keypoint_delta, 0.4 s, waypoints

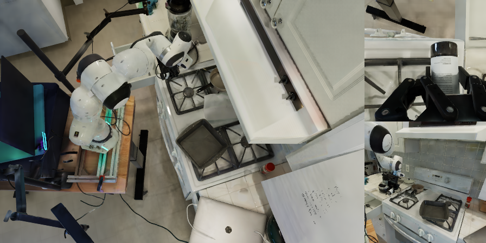R -80 1296 761, -28 96 -2, -30 -7 95, 45. Camera 1404, 0 94 34, 100 0 0

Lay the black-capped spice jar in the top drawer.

R365545603473494559497494481
